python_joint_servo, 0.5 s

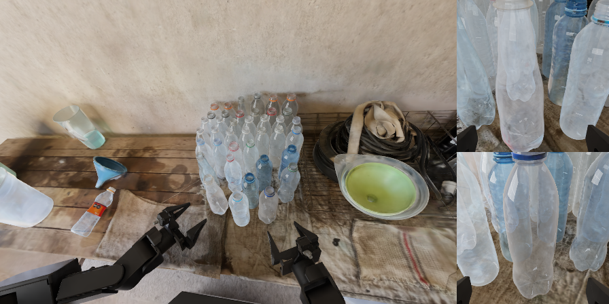R joints -6 61 50 -114 -53 -20 -9, 375 -252 144, 88 40 -24, 41 -91 -3, 80. L joints 26 -32 -71 112 35 35 -13, 401 13 157, 78 -58 -23, -59 -81 0, 78. Camera 220 -184 704, 61 17 -78, 12 -99 -13
right.servo_j([-0.096, 1.069, 0.864, -1.985, -0.927, -0.354, -0.163])
right.gripper.move(0.080)
left.servo_j([0.446, -0.560, -1.232, 1.956, 0.603, 0.605, -0.233])
left.gripper.move(0.078)

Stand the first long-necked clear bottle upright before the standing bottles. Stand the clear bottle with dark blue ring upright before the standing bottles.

finish()
